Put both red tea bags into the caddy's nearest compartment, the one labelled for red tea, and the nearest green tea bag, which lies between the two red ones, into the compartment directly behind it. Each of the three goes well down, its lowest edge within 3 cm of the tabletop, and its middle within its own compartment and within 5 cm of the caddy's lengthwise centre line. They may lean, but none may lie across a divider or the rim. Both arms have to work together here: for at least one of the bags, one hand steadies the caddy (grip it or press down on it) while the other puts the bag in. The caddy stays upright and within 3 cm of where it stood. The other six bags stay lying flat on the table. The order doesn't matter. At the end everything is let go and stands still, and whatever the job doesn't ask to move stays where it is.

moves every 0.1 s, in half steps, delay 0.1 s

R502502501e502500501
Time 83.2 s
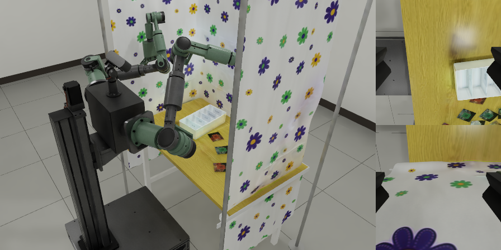C534 R565721562497600500581502559077e494616574 L443720735502600501581498559077e465692690

R505508504e503502502 L499502504
R510518507500502497500e508504503 L499502504
R516528512500504497500e512504504
R520538520500506497500e518508506
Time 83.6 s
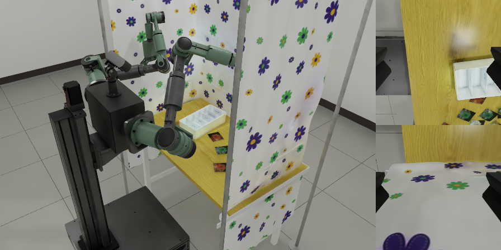C534 R567724564499600500581501558077e495617574 L443720735502600501580498559077e465692690

R522548524501506496500e520510507
R525556528502506494500e524512508
R525564533502508494500e529514508
R524572539505510494500e532516511
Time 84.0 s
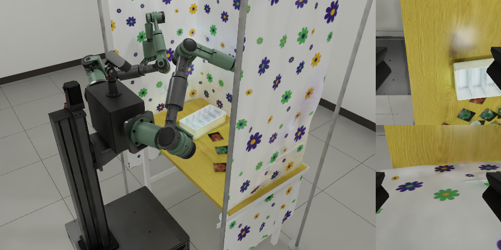C534 R572736570502600502585497553077e500619576 L443720735502600500580498559077e465692690

R523578544506512495500e535518510
R521582550506514495500e537520510
R517586552507516493500e537522510
R512590555510518493500e538526513
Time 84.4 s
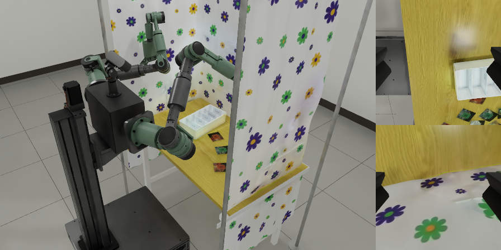C534 R577753581508599507590490543077e508623578 L443720735502600500580498559077e465692690

R506590561512520494500e541530512
R498590560512522494500e542530510
R492590563514524495500e542534510
R486586564515526496500e543538512
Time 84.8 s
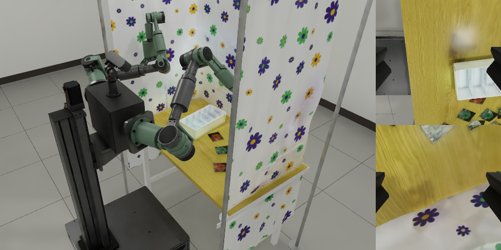C534 R578773594515598514595482525077e516629580 L443720735502600500580498559077e465692690

R483582562515528496500e543538509
R477576560517532497500e543540509
R471570558517532497500e541542508
R469564554518534498500e540544506
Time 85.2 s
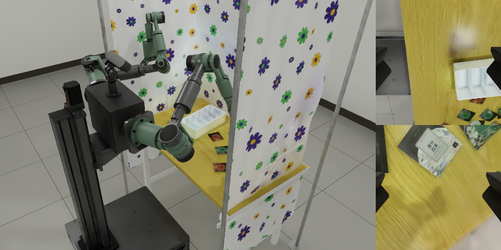C534 R573790608522595522598478498077e526638582 L443720735502600500580498559077e465692690

R465556551518534498500e541546505
R466548544518538498500e538546505
R463540537517542500500e534548505
R461532534516540499500e532546503
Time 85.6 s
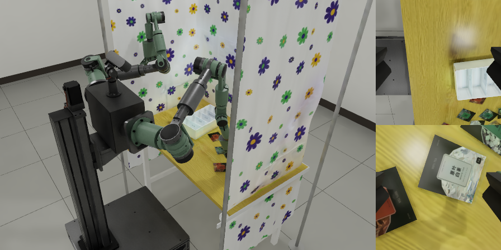C534 R566802618530591528592479467077e534648583 L443720735502600500580498559077e465692690

R464526526516544502500e530548502
R466518520516542502500e529546501
R466510513514540501500e526546502
R468504507513540499500e524546500
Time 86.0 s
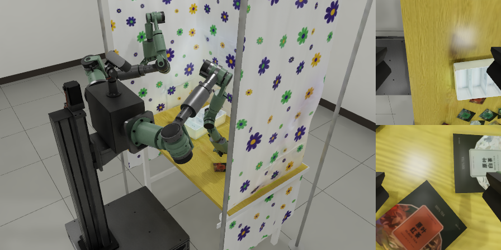C534 R558806623539588527576486436077e540657583 L443720735502600500580498559077e465692690

R470500503511542498500e522546501
R472496497510540500500e520544500
R475492494510538500500e520538497
R478488489508536499500e517538497
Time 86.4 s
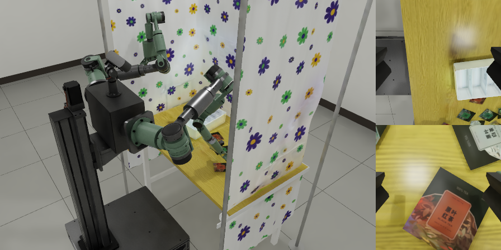C534 R552805623548585521551492415077e545667583 L443720735502600500580498559077e465692690

R481484486508534499500e515534496
R483482486506532499500e512532497
R484484484506528499500e511530498
R486484485506526499500e510528497
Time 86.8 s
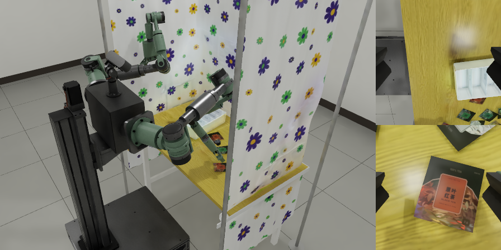C534 R547802619553584512527497404077e548674583 L443720735502600500580498559077e465692690

R489484485504524498500e507524497
R491484486502520497500e506522499
R494486488501516498500e506516499
R496490492503512500500e505512496
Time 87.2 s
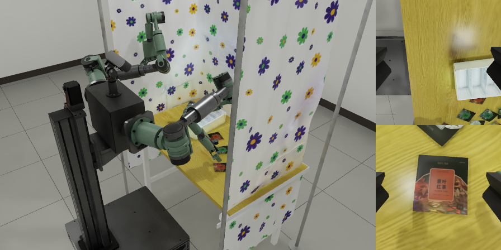C534 R545798616555583505510499401077e550679582 L443720735502600500580498559077e465692690

R499494494501508498500e504508498
R500496497e500506500
Re501502498
hold
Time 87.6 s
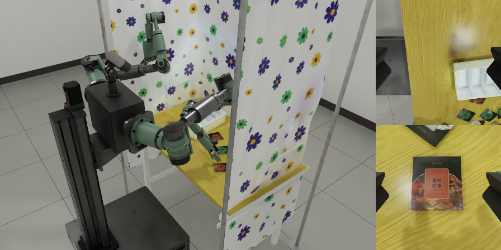C534 R544796614556583502504499400077e550680582 L443720735502600500580498559077e465692690

hold
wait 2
R509508501500500503500
R516514502
R532524501499502504487
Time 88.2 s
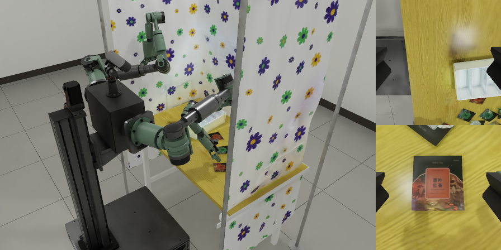C534 R545797615555583502504500400077e552681580 L443720735502600500580498559077e465692690

R543534502500500507487
R553540501500500507479
R556544501500500507490
R552542500501500508487
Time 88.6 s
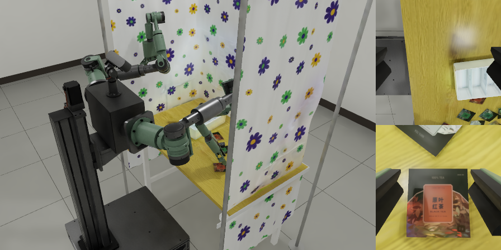C534 R555805615551586502505499400055e558684575 L443720735502600500580498559077e465692690

R546540498500500507492
R530534499499502504493
R516528499
R507520500
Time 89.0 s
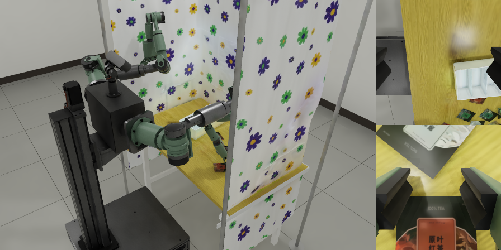C534 R563813615547588502504500400043e563688570 L443720735502600500580498559077e465692690

R502514501
R500510500
R500506500
hold
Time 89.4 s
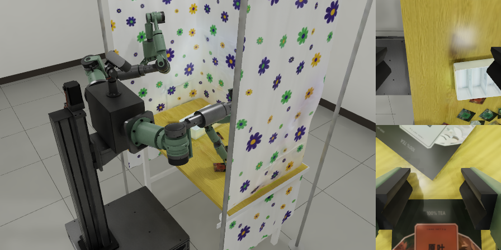C534 R563815615547588501504500400043e563690570 L443720735502600500580498559077e465692690

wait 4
R499506502
R499504502
R500504503
R500504500
R500504500
R500504503
R499504502
R499504502
R500504503
R499504502
R499504502
R502504501
R502504501
R499504502
R499502502 L492494497504498498500
L486488492507496497500
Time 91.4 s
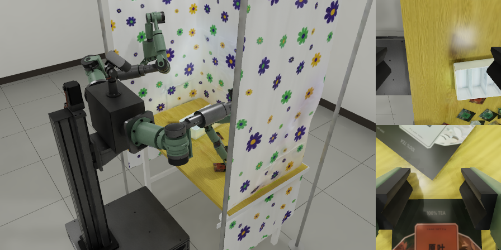C534 R563815615547588501503500400043e563690570 L443720735502600501580498560077e465692689

R497498500 L475476484515490496500
R494496501 L464466479522486496500e505472452
R486498502500498503500 L451452469530482492500e503466441
R480498500 L439438461537480490500
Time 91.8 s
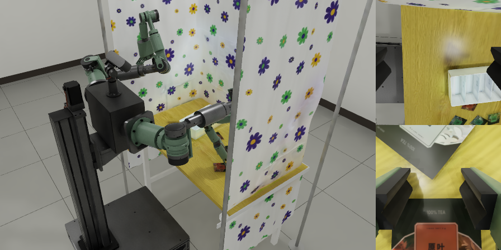C534 R563815615547588502504500400043e563690570 L436714732504599515575487565077e466689684

R471498499499498504500 L430430457543474489500
R466500500501496506500 L425426453547472490500e496474499
R463500500 L446438466545480493500e496490516
R460500501499498502500 L466450478541486498500
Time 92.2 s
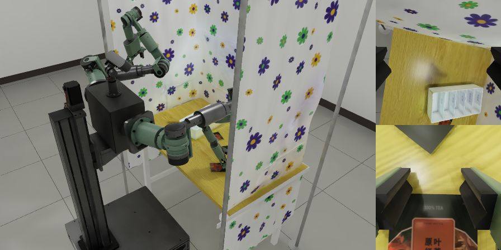C534 R556815614544590502506500400043e562690571 L421699723506588548561459568077e465683678

R457500501 L498466496538496505500
R457500498500496500500 L525478510536504511500e500560524
R457500498500496503500 L555496530531514522500e494592545
R457500498499496504500 L580508543528522530500
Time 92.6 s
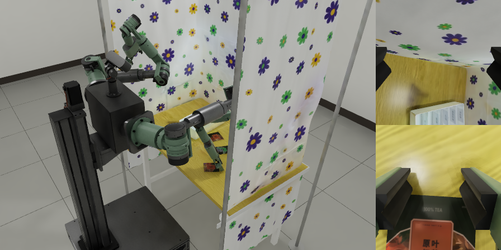C534 R547815614543590503508500400043e559691575 L423692723502571570563444554077e464692681

R460500498499498504500 L594518551527528537500
R458502497499498504500 L603524555528530540500
R458502497499498504500 L605526556527532542500
R457500498501498506500 L606524554527532544500
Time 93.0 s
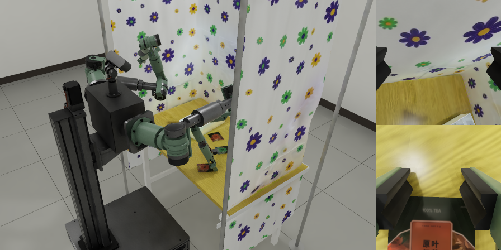C534 R538815614540592503509500400043e556692577 L444695735502555584584454528077e459718689

R457500498501498506500 L608524556528532543500
R458500497499498504500 L608528556528534543500
R456500496499498504500 L608526556527532542500e446576545
R456502496499500504500 L606526554527532542500e448556566
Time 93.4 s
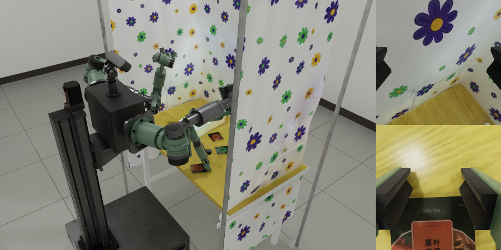C534 R529815613536593504511500401043e554693579 L468700747509536593598481498077e449741690

R456502496498500506500 L604524558528530540500
R456500496498498506500 L608524556526530539500
R458500497 L603526549526530539500
R459502495499500504500 L597528543526530536500e455518569
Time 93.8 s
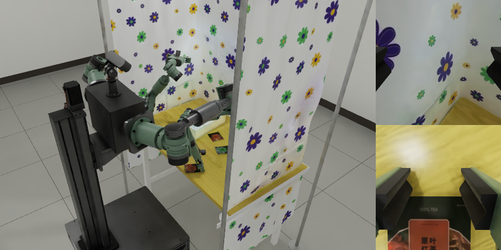C534 R519815612533594503511500401043e551694582 L491704758523521595596513474077e439751702

R465502497 L580536519521532535500e456516564
R471500499 L564540500519532536500
R480500498 L545548471515534538500
R488500499e501516498 L532556449512536538500
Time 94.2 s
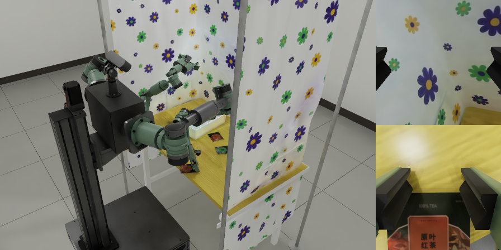C534 R512815611531595503511499401043e548696584 L508711761541514590579544457077e429756712

R494500501e506518495 L517564426509540539500
L503570406508542543500
L498572400507544545500
L498574397506546546500
